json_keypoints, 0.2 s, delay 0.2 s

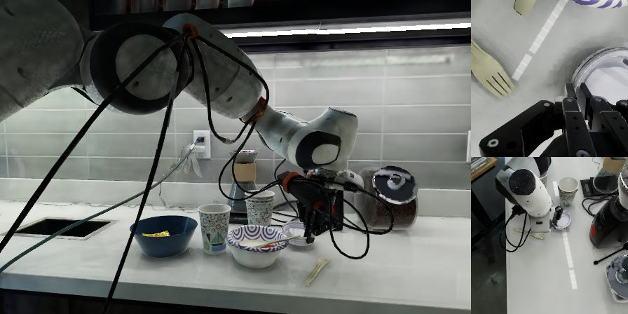R 780 102 35, 6 31 -95, 9 95 31, 10. Camera 213 -422 324, 54 84 -10, 84 -54 0
{"arm": {"points": [773.7, 65.2, 149.5, 778.9, 87.7, 30.8, 781.6, 116.0, 40.1]}}

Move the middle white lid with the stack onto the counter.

{"arm": {"points": [775.8, 68.0, 139.6, 783.7, 93.8, 22.2, 786.2, 113.2, 28.4]}}
